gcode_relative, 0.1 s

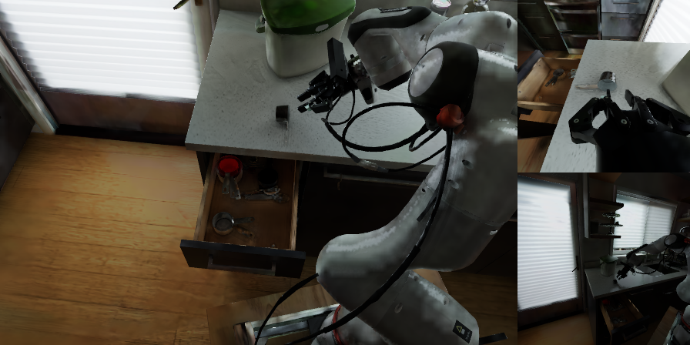R 617 -36 50, 14 75 -64, 98 -21 -3, 36. Camera -125 238 881, 54 -11 -84, -19 -98 1

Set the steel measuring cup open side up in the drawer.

G91 G1 X0.1 Y0.6 Z-2.4 A2.7 B-1.1 C-0.3 S36.3
